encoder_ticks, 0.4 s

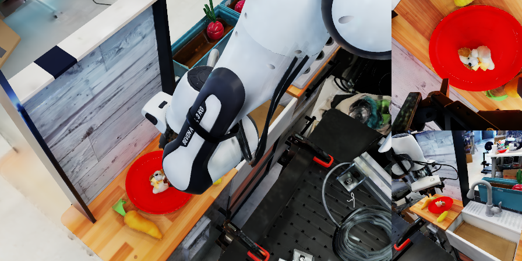R joints -2 47 11 -124 12 186 -60, 570 93 117, 23 16 -96, -77 64 -8, 86. Camera 235 377 938, 35 -41 -84, -76 -64 0
2020,2588,2173,639,2186,4161,1371,86

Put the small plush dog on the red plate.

2020,2595,2172,645,2185,4163,1370,86
